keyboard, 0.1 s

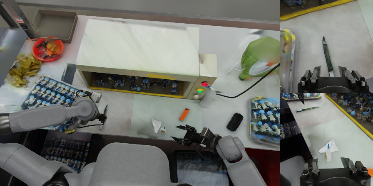R 188 1034 219, -61 70 36, 50 0 87, 55. L -195 1063 303, 7 98 17, 92 0 -39, 44. Camera 1124, 1 92 39, 100 -1 0

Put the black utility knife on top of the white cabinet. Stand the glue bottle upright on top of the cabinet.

R> d1 x1 L> x1
